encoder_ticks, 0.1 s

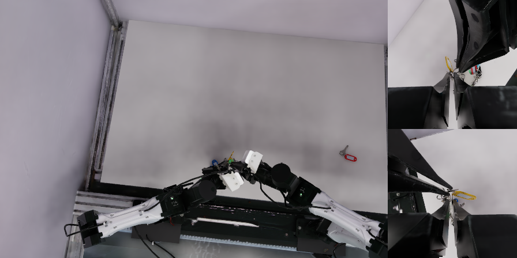R joints 59 73 45 10 -10 -3, 181 57 207, 32 90 -30, 94 -34 -1, 1. L joints -66 42 35 -16 -22 13, 177 88 215, 69 -63 -35, -72 -60 -35, 3. Camera 11 173 1369, 23 3 -97, 11 -99 0
2724,2882,2562,2159,1935,2018,1,1298,2530,2452,1866,1798,2201,3

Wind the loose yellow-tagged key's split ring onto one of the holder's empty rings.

2724,2882,2562,2159,1936,2018,0,1297,2531,2455,1866,1797,2198,0
